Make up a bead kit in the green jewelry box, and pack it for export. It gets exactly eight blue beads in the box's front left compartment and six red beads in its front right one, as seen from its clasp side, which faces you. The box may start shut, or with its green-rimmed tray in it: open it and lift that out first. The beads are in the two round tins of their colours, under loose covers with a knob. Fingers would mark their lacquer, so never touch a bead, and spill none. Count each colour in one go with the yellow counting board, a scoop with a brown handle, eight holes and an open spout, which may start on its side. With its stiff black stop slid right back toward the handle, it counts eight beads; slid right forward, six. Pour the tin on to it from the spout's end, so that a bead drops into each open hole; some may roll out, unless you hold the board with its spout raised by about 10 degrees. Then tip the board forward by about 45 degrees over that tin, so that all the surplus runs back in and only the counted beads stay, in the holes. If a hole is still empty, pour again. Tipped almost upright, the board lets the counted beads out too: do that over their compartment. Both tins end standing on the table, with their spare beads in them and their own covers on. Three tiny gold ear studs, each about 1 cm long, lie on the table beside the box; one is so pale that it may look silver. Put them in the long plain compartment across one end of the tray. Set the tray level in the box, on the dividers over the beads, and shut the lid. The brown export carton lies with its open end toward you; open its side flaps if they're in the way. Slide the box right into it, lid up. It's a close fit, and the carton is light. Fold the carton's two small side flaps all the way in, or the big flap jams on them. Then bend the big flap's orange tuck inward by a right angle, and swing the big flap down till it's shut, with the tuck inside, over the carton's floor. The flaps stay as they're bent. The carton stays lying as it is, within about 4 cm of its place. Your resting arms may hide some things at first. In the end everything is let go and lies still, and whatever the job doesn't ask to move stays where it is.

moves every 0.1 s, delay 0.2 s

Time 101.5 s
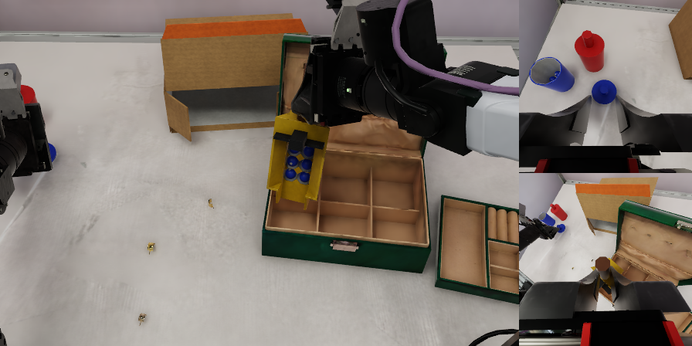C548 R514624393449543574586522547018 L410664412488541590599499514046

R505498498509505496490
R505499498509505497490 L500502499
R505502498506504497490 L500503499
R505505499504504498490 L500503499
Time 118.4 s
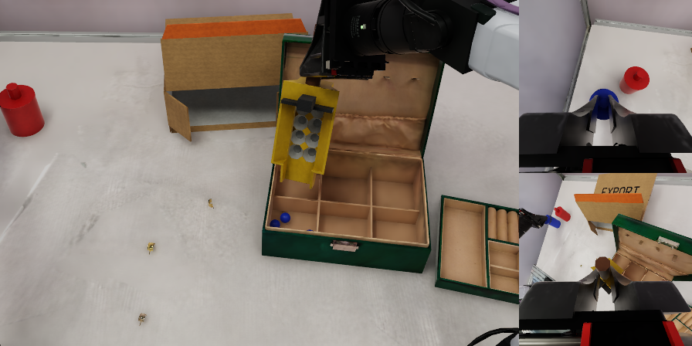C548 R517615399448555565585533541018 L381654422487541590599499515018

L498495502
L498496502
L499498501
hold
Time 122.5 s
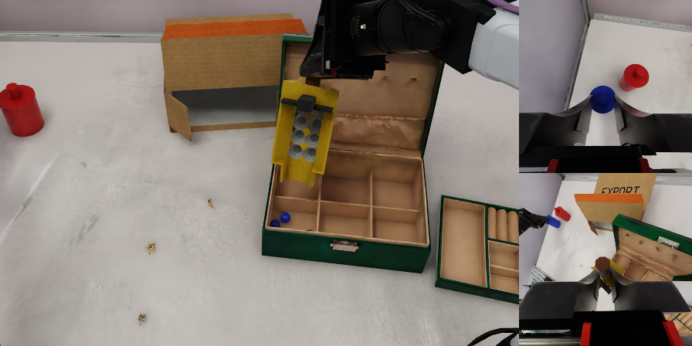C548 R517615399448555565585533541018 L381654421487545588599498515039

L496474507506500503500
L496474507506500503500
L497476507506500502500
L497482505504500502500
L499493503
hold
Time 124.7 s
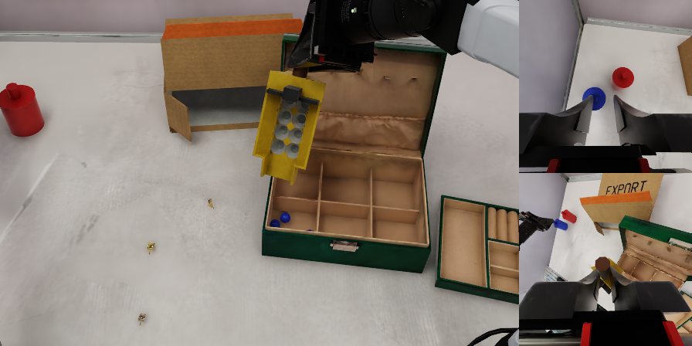C548 R510612400444557560582545534018 L390642421491547588599498511039

R469504485477500510490 L532469491497503498500
R468506485476500510490 L534469490497504498500
R468507485476500510490 L534468489498504499500
R468507486476500510490 L533468488498504499500
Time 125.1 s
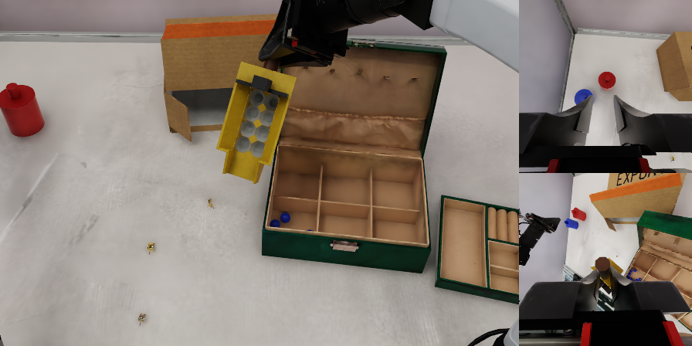C548 R502610399439560551578557525018 L400632420497548588600498505039

R468508485476501509490 L534469486498504499500
R468509485476501509490 L533470484498504499500
R469509486477501508490 L533472483498504499500
R469511486477500508490 L534473480498505499500
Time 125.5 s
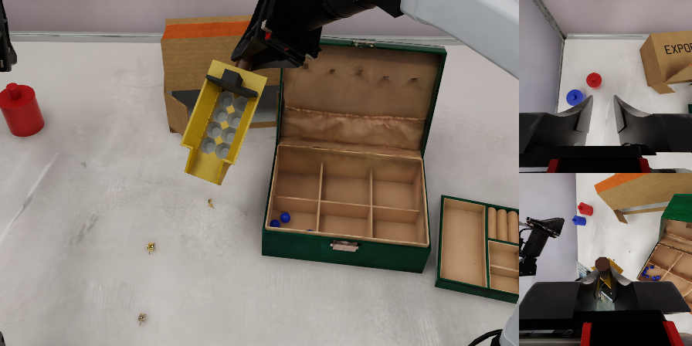C548 R493611399435562543573567513018 L412623418503549587600498498039

R469512487478500508490 L534474478498505499500
R469512488478500508490 L533476477498505499500
R467512488479500509490 L533478474498505499500
R465510490480500510490 L532481472498506500500
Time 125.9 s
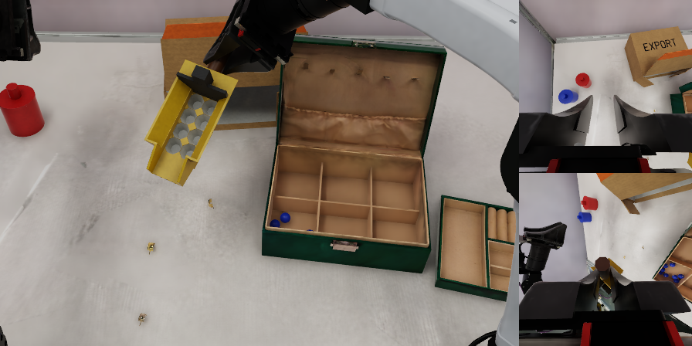C548 R485613399431564535568573501018 L424615413511550586599498489039

R465509491482500511490 L531484472498506500500
R465511491482500511490 L530489469498506500500
R465513491481500510490 L529493467498506500500
R467514490480500509490 L527497466497506500500
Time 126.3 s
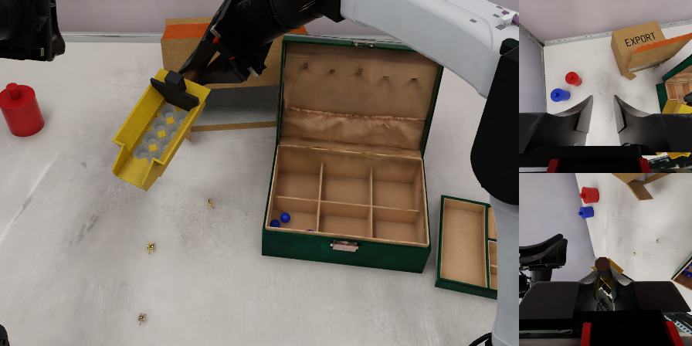C548 R476618398428564527563577489018 L435610405519551584598498479039

R468520488479500507490 L525502463497506500500
R470525486479499506490 L523509461496506500500
R472527484479499505490 L521515461495506501500
R477522486482499505490 L518520462495506501500
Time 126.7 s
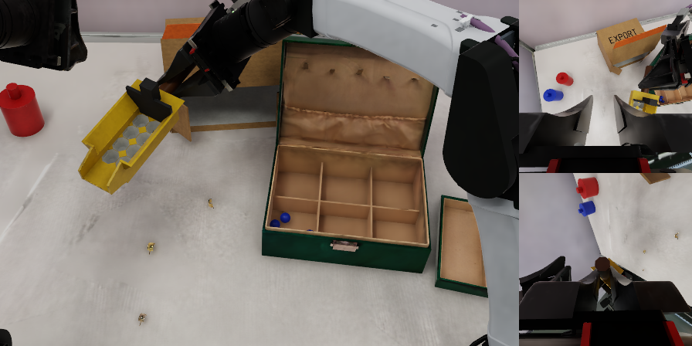C548 R469625398425564519559577475018 L445606394527549583595499469039

R482516487485499504490 L514521466496505501500
R487510489489498503490 L510523471496504501500
R490508489490498503490 L507520476496503501500
R492508489491497502490 L505516483497501501500
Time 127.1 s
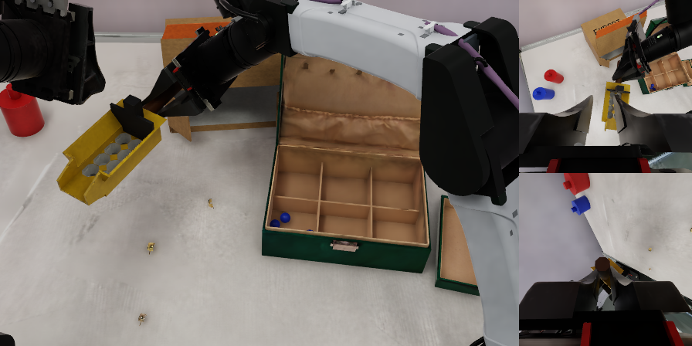C548 R464631396425564514557575466018 L451609383534551579592499461039

R494507489493497501490 L505515487498501500500
R496506489494497500490 L505515490498502500500
R498505490495497500490 L504514492499502500500
R499505490496497499490 L504511494500503500500
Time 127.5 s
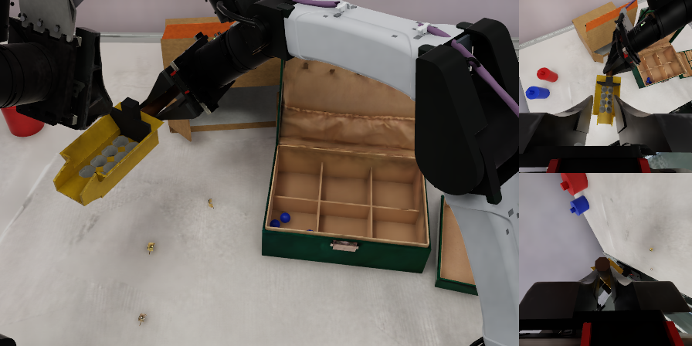C548 R463632397425564513557574464018 L454611378538551577590499457039

R500506490496497498490 L506510494500503500500
R501506490496497498490 L507509494501504500500
R502507490496497497490 L508508495501504499500
R502507490496497497490 L505507498
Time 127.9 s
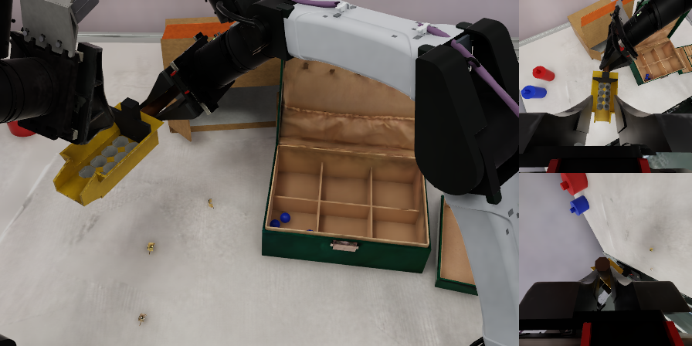C548 R463632397425564513557574464018 L454613375539551577589499455039

R502507490496497497490 L503505501
R502506491496498498490 L503503503
R501506491496498498490 L504504503
R501505492497498498490 L503504503
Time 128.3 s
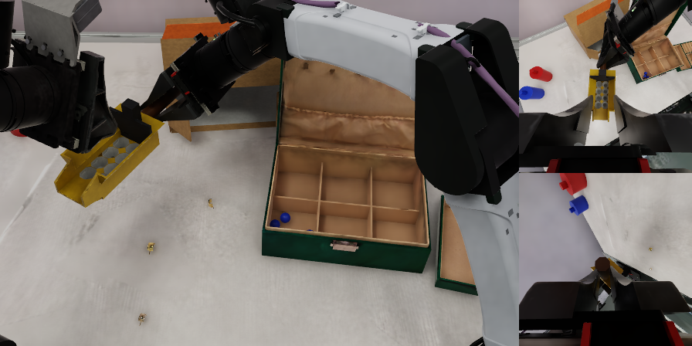C548 R464633396425565512558573464018 L455614374541551576588499453039

R501505493497498498490 L503503503
R500503494 L502501502
R499502496 L501500501
R499501498
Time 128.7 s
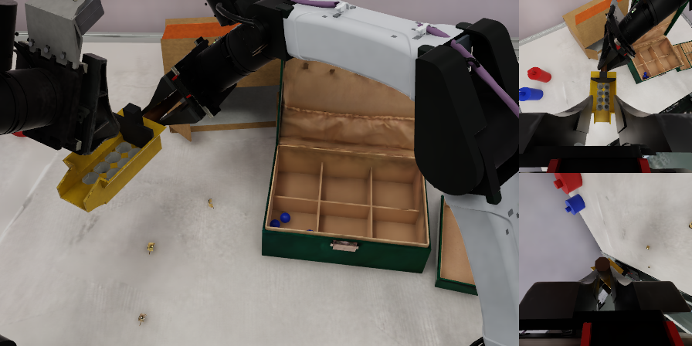C548 R464634395427567510560571463018 L456615374542550576588499452039

hold
hold
hold
R499498500
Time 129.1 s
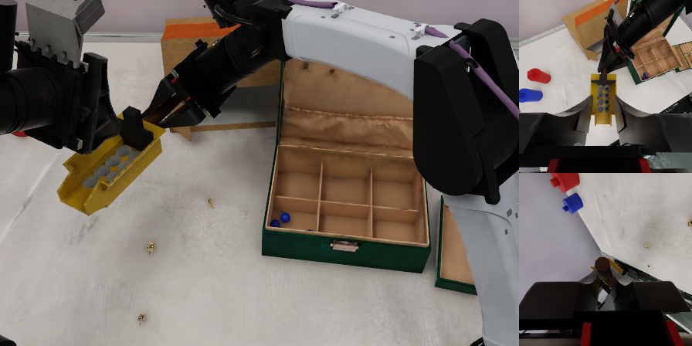C548 R464634394427567509560571463018 L456615374542550576588499452039

hold
hold
hold
hold
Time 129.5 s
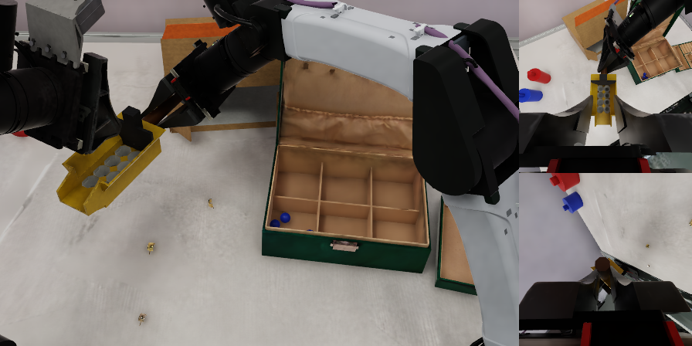C548 R464634394426567509560571463018 L456615374542550576588499452039

hold
L507499508503502499500
L513497515506503496500
L518503524507504495500
L521507530507504495500
L519513532505502496500
L516514531504500498500
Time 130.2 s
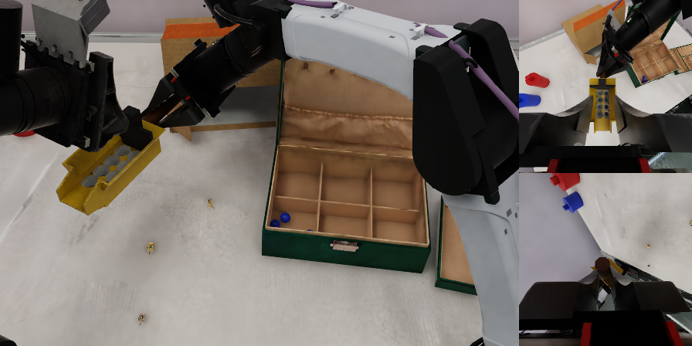C548 R464634394426567509560571463018 L459617378545546576586498450039

L511507524504499499500
L507500518504498499500
R499496499 L501499509502498500500
R499496499 L499501502500498501500
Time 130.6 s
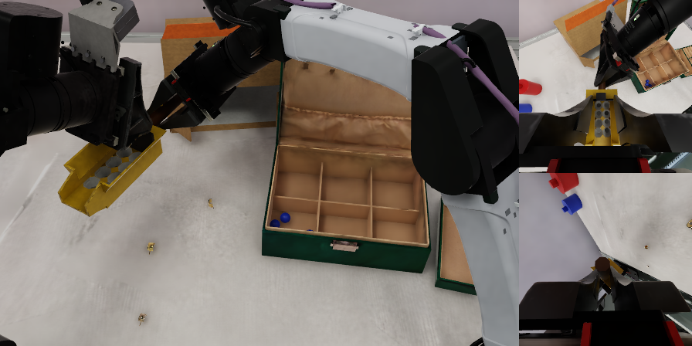C548 R464635394427568509561570463018 L463623385546547575586498449039

R499496500 L498501499
R500497500 L498500499
R500497500 L497500499
R500498500 L497500500
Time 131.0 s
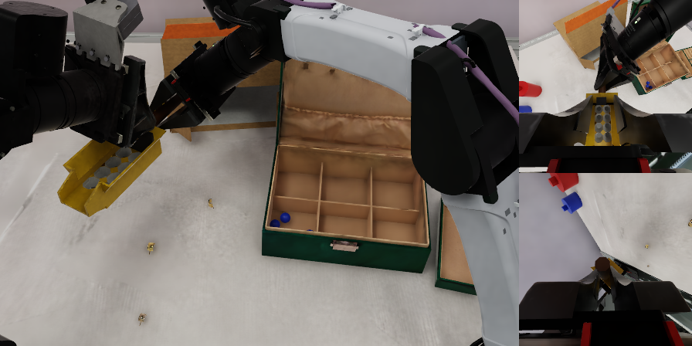C548 R464635394427567509560571463018 L464624386546547576586498449039

R500498500 L497500500
R500498500 L497500499
L497500499499499501469
R500498500 L498500499499499501469
L499500499499500500478
L501499498499501499491
